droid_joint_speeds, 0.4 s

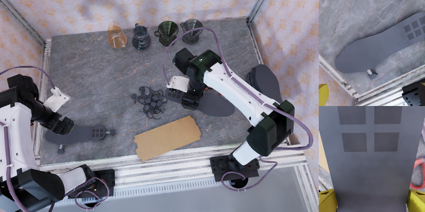R joints 31 98 88 -81 0 -34, 262 -148 162, -3 -1 -100, 90 -44 -2, 67. L joints 21 80 73 -80 0 52, 225 376 176, 4 1 -100, -56 -83 -3, 92. Camera -4 3 878, 33 -2 -94, -11 -99 -2

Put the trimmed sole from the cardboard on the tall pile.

[-0.37, 0.02, 0.11, -0.09, -0.01, -0.05, 0.72, -0.01, -0.02, -0.12, 0.08, 0.00, 0.28, 0.00]
